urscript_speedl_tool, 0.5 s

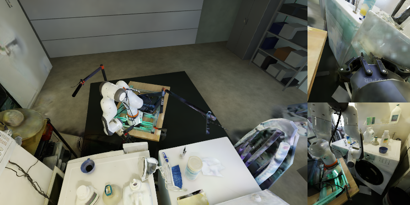R -185 1311 713, 69 42 -58, -42 -42 -80, 31. Camera 1206, 0 71 71, 100 0 0

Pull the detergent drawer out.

speedl(in_tool([-0.003, -0.053, -0.049, 0.05, 0.03, -0.03]), a=5)
rq_move(167)
